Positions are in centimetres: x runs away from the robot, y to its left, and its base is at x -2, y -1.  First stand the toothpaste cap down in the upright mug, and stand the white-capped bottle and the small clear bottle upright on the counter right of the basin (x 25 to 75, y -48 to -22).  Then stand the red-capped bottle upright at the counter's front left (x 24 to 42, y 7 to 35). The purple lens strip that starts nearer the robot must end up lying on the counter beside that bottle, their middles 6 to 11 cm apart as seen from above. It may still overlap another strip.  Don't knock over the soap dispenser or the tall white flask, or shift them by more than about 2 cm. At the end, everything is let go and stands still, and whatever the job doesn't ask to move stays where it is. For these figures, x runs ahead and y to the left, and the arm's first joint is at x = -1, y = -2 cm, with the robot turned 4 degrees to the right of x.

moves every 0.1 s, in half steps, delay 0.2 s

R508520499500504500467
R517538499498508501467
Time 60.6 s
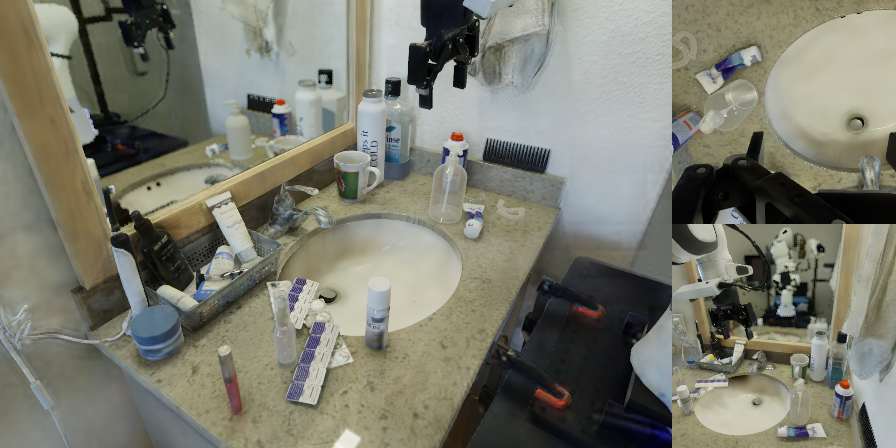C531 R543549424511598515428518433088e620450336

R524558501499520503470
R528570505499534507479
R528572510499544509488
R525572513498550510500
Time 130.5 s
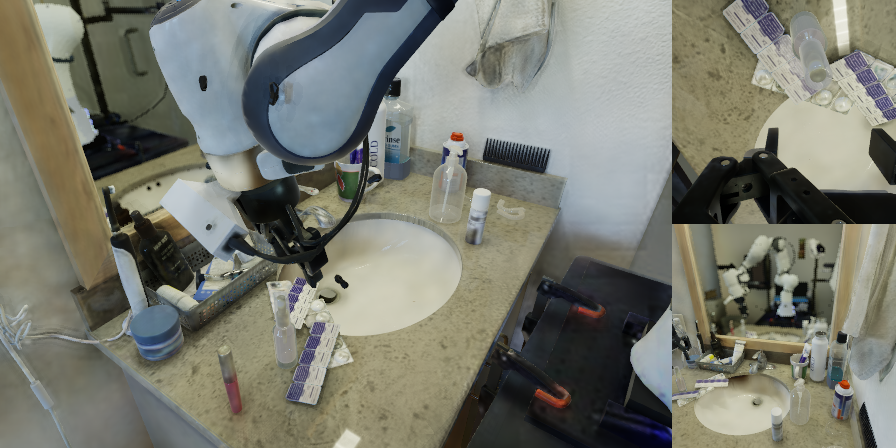C531 R485591367522596519436500577069e571462346

R486492478505508496500
R486490478505506496500
R489490479507506495500
R492492480507508495500
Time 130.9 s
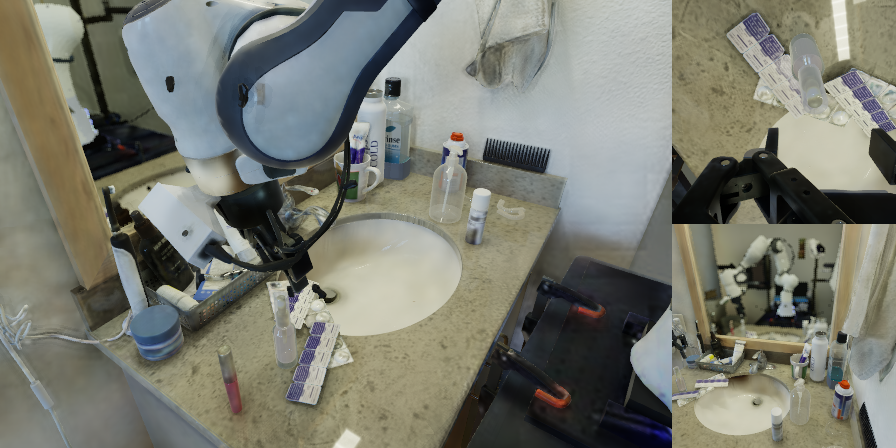C531 R480591364521596518436500577069e568464345

R492492482507508495500
R492492482505508496500
R493492483505508496500
R498492486505508496500
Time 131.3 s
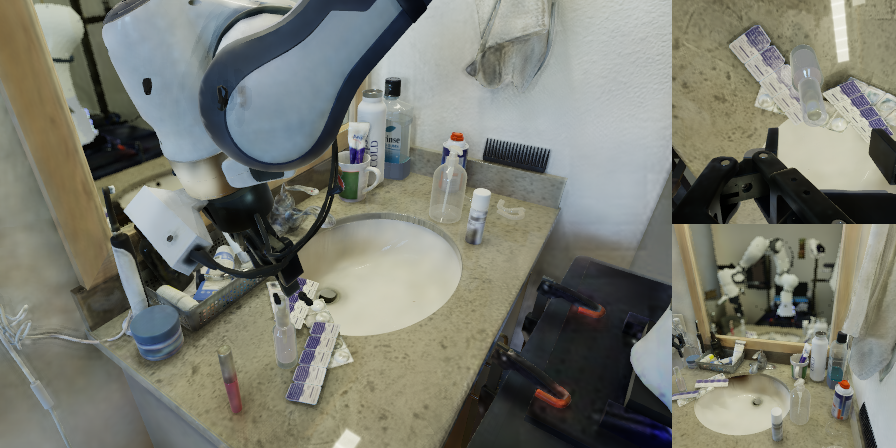C531 R478590361522596518436500577069e567465344

R502492490507508495500
R506492493507508495500
R507492495507506495500
R508492494505506496500
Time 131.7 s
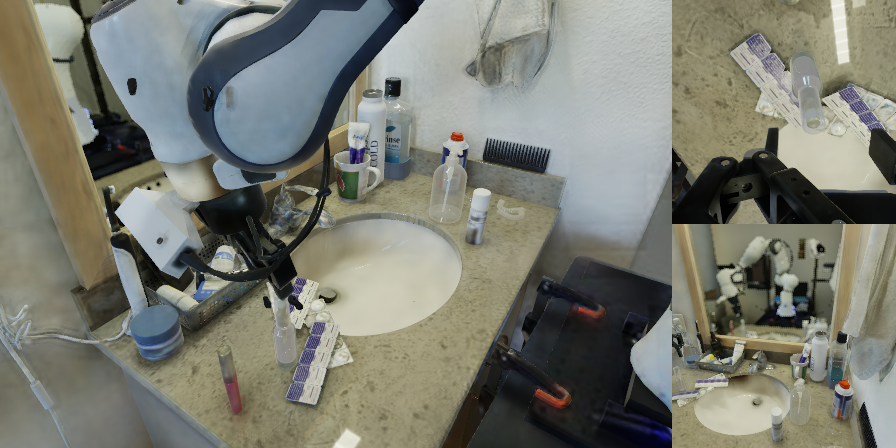C531 R477590360522596518436500577069e566465344

R508492494505506496500
R507494495506506498500
R504496498504504498500
R502498504
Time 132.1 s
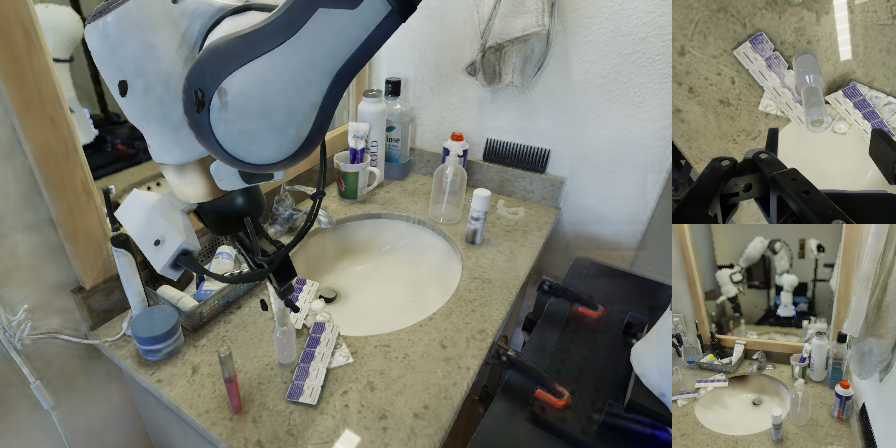C531 R477590359523595519437500578069e566465344

R501498508
R499500509
R500500506
hold
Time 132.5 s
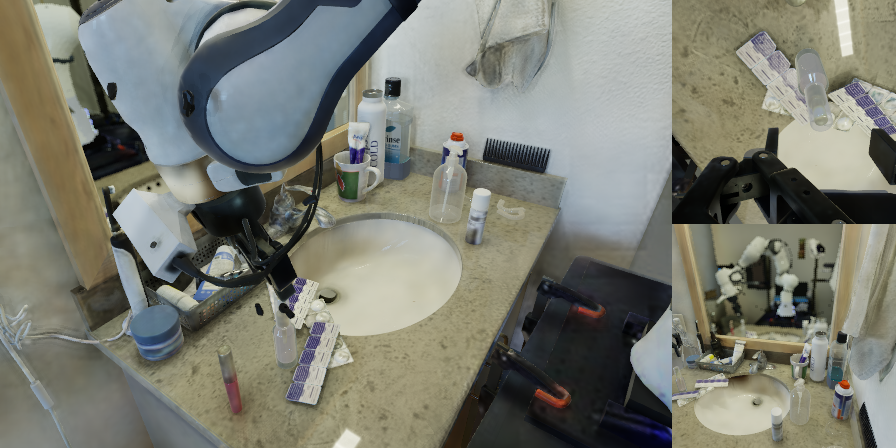C531 R478589359524595519439500579069e566465343

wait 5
R501520502
R502540504
R502558506
R501570508
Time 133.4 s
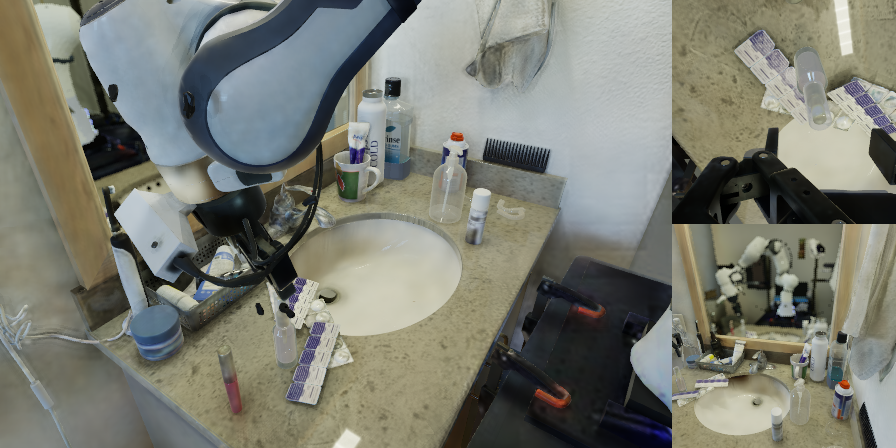C531 R478590360525595519438500579069e565466343

R502574510
R504576509
R505562507
R505550507
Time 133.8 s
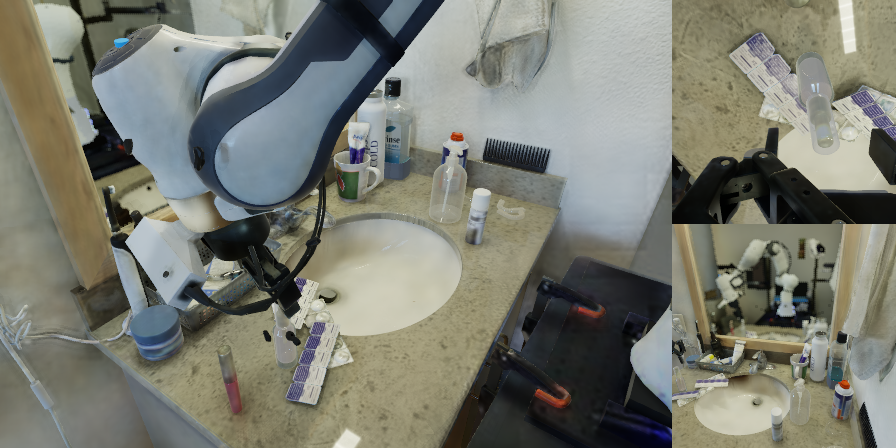C531 R479601361526594520438501578069e561469343

R502534504
R502524504500502506500e497502493
R501514502500502506500e501498493
R500508500
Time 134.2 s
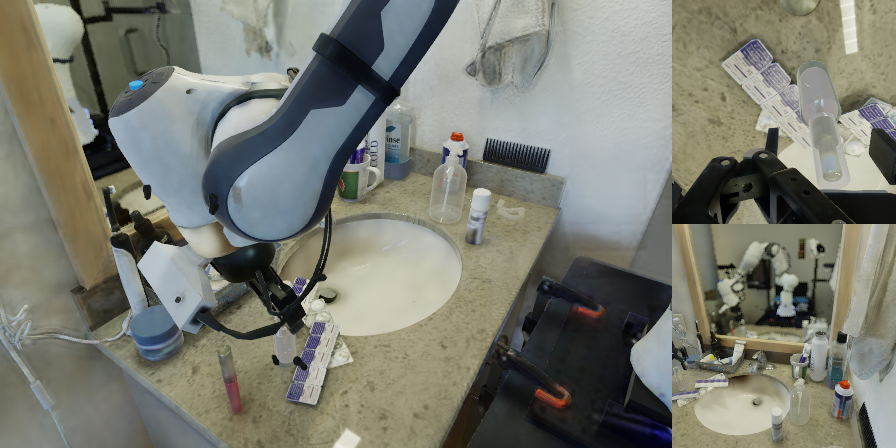C531 R479607362526594520438501578069e558472343

R500506494498502505500
R501504493498502505500
R501506493496502506460
R502508495496502506460
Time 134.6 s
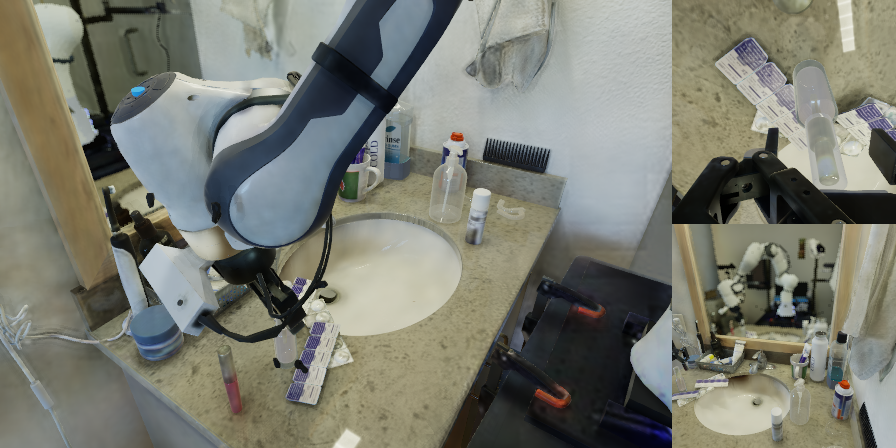C531 R479607362526594521437500578069e558472343

R504506494497502503460
R504502494497502503460
R501500493497502503460
R501500493497502503462
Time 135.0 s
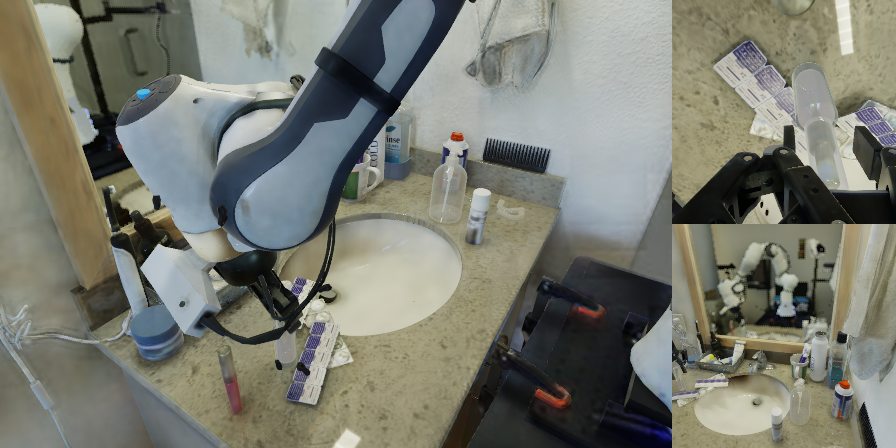C531 R479608362525594521437499578039e558472343

R504498494498502501471
R505496496498502501479
R506482498498502501479
R506468498498500501479
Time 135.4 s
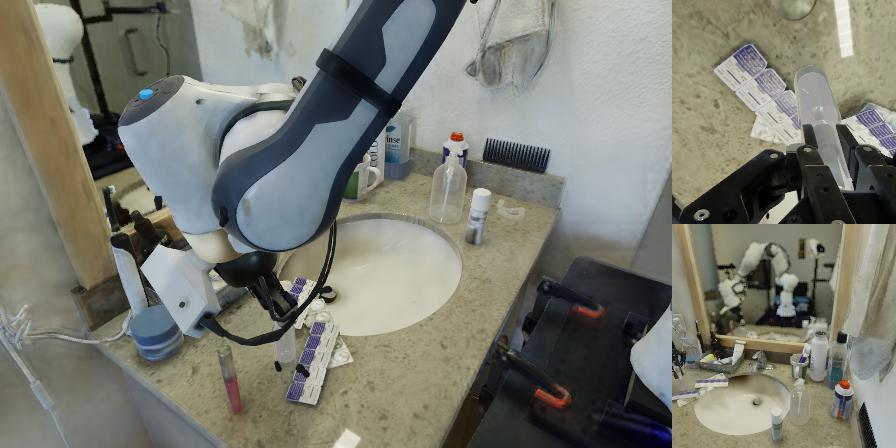C531 R479609362524595520438499578021e558472343

R509450507
R517438515
R519448514
R519462509
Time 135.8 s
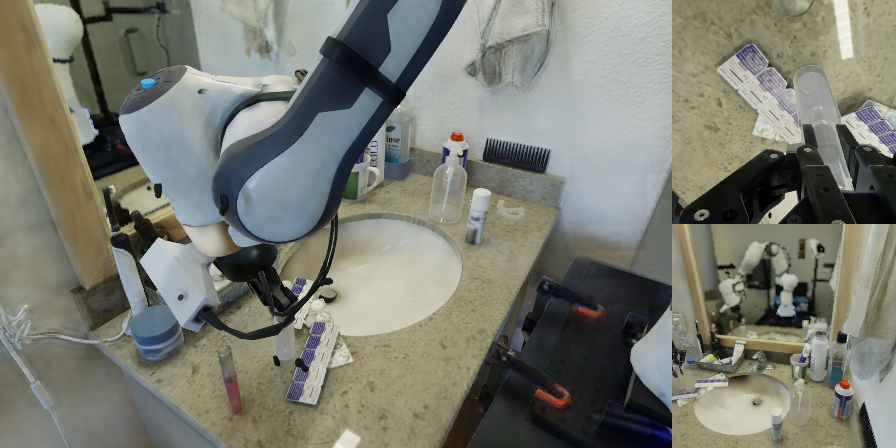C531 R479605362522595520439498579021e560470343

R518476506500498494490
R515486505500496494490
R508490503500496496490
R503494503
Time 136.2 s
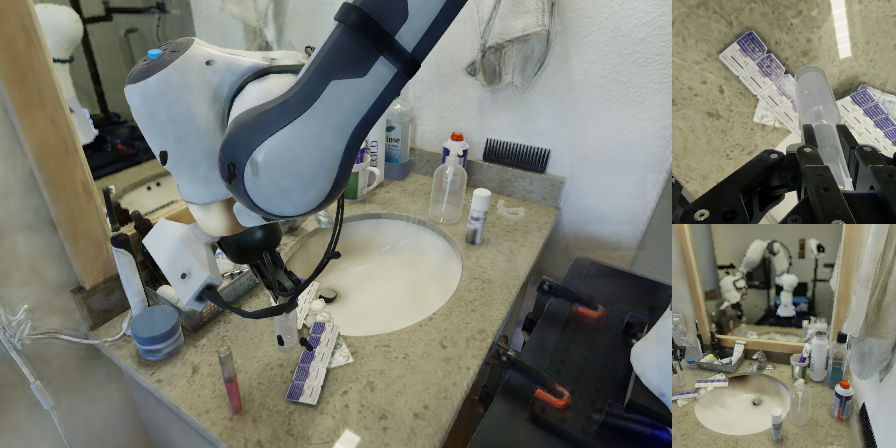C531 R481601363523595520439498579021e563468343

R501496502
R499496503
hold
hold
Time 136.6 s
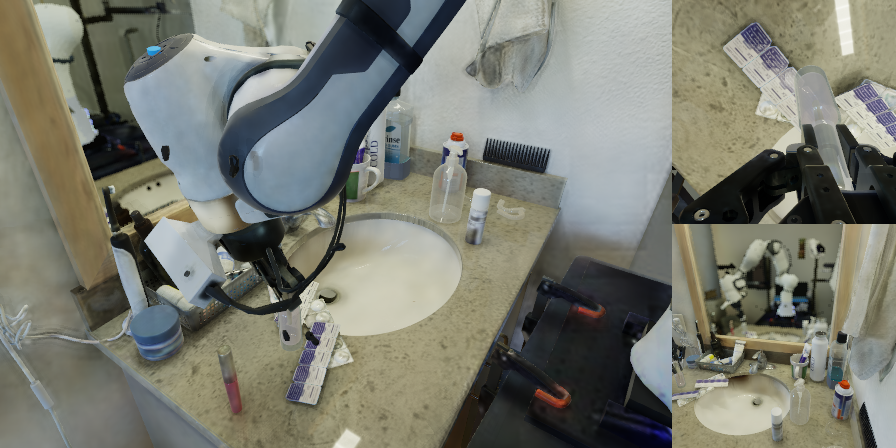C531 R482600363524595520438499579021e563467343

hold
hold
hold
hold
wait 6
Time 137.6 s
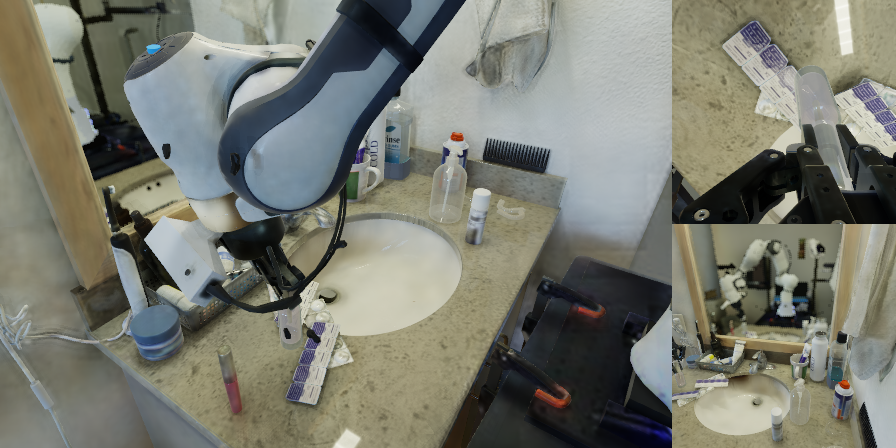C531 R482600363524595520438499578021e564467343

hold
R513488516
R531476533
R551468550
R566466559
R578468563497502499490
R582472561
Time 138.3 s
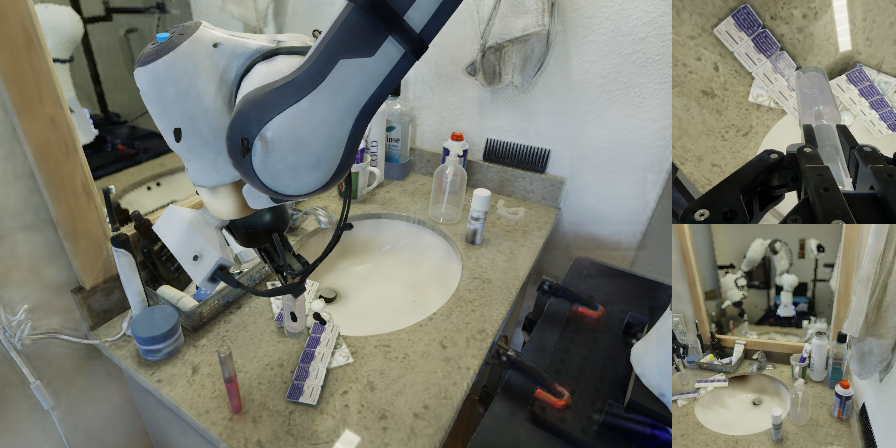C531 R485597369524595521438499579021e567465345

R583476558
R583480558499502503490
R581482555
R579484554500502504490
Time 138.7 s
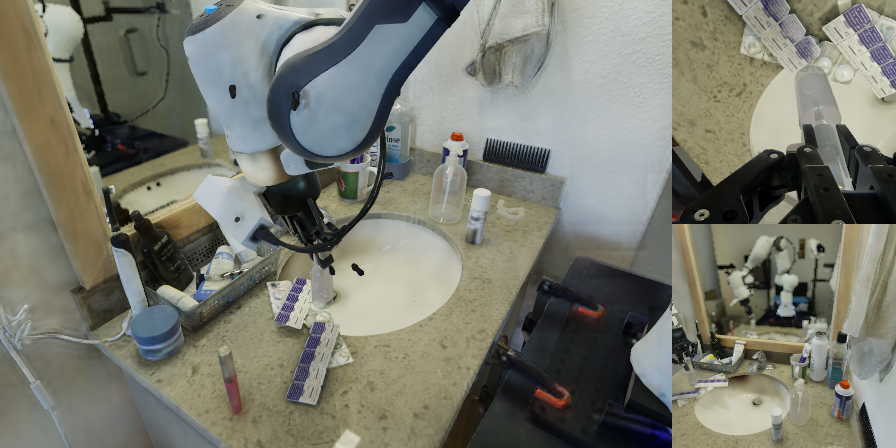C531 R494593379526595520440500580021e574461347

R576488553498502505490
R576490553498502505490
R576492553499502507490
R575492551499502507490
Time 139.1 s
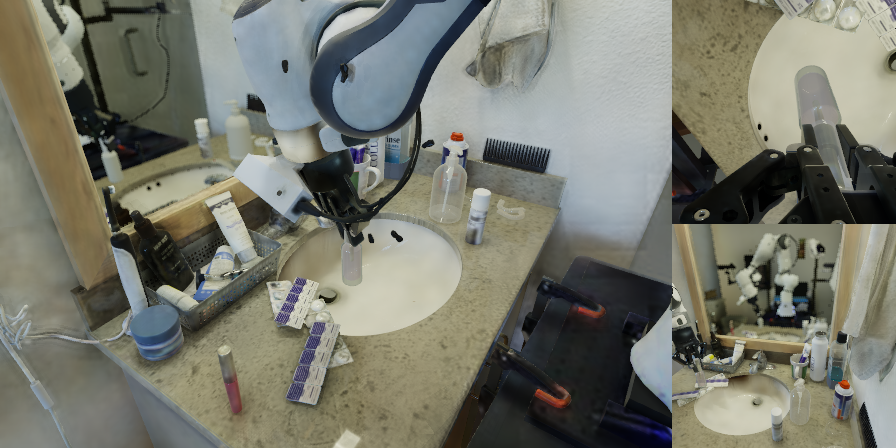C531 R507590389528594520442500581021e582457350

R577494548497502508490
R578494546497502508490
R579496543497502508490
R581496542498502510490
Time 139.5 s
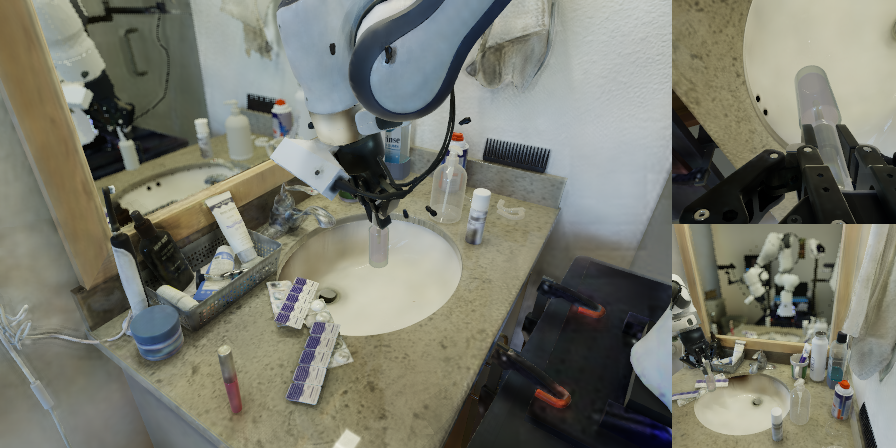C531 R519588398529594519444501583021e590454351

R580498540498502510490
R581500538498502510490
R582500535497502508490
R581502533497502508490
